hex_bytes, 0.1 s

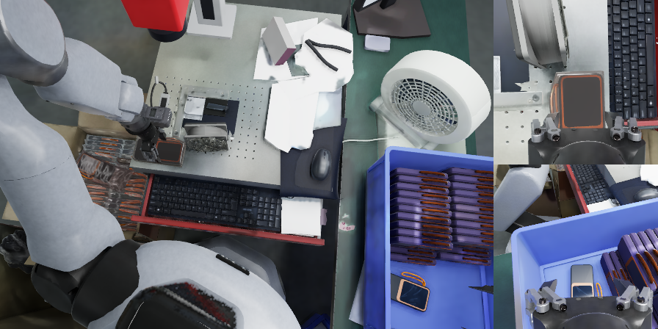R 482 747 -100, -53 82 21, 37 0 93, 87. L -256 905 317, 6 100 -8, -14 -7 -99, 68. Camera 937, 0 96 29, 100 0 0

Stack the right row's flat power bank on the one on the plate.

80080080080080080007A8017FE7FA800800800A43
